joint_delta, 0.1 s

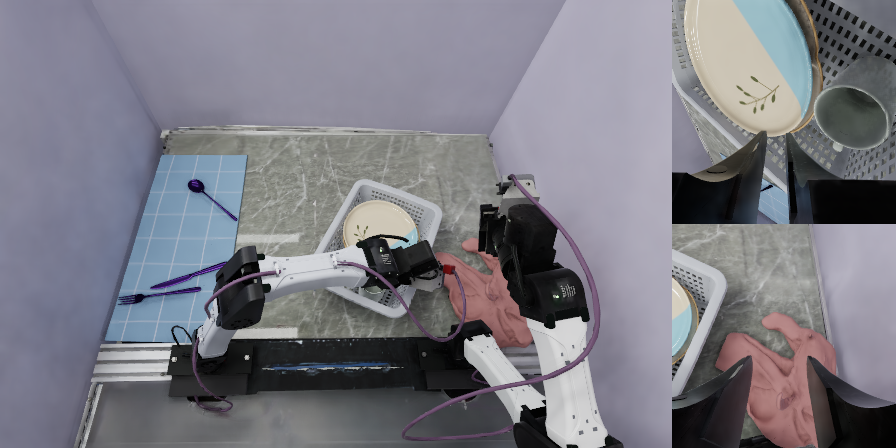R joints 10 40 67 -58 22 -4, 194 -336 317, 85 -23 -47, -13 -96 25, 45. L joints -76 116 102 -51 -26 33, 204 -114 158, 53 -27 -81, -81 12 -57, 16. Camera -175 24 970, 50 -3 -86, -2 -100 2

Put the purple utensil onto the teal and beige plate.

R500500500500500500501 L496500512493509499501
